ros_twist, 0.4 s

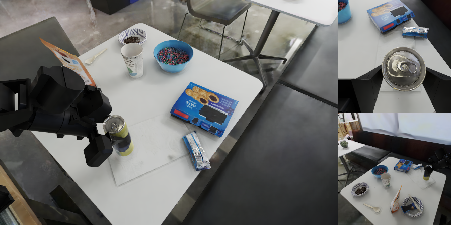R 327 -150 153, 59 -26 -77, -41 -91 0, 53. Camera 234 -407 566, 44 37 -82, 64 -77 0

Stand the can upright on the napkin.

twist: {linear: {x: 0.017, y: -0.007, z: -0.066}, angular: {x: 0.00, y: 0.00, z: 0.00}}
gripper: {position: 0.042}
